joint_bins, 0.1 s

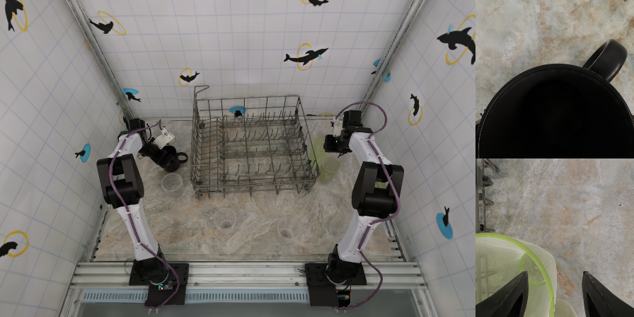R joints -9 111 88 -38 -8 -4, 477 -356 124, 49 6 -87, -2 -100 -8, 41. L joints 12 123 94 -47 25 54, 470 340 74, 33 -35 -88, -71 -71 2, 96. Camera -171 15 971, 57 2 -82, 0 -100 -2

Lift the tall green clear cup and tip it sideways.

128 128 128 128 128 128 107 128 128 128 128 128 128 255
